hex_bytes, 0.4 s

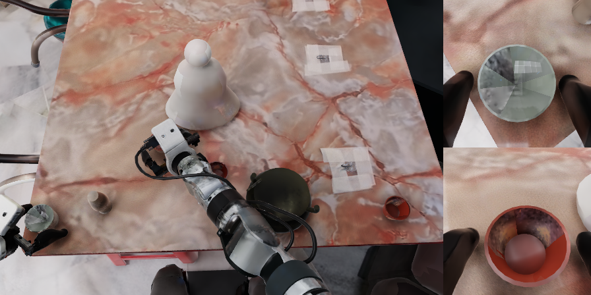R -135 703 331, -51 52 69, 80 0 60, 75. L -361 702 154, 36 76 54, 84 -1 -54, 76. Camera 1059, 0 91 41, 100 0 0

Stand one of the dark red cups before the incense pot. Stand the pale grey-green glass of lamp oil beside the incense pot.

7F77F6805800800800020800800800800800800000
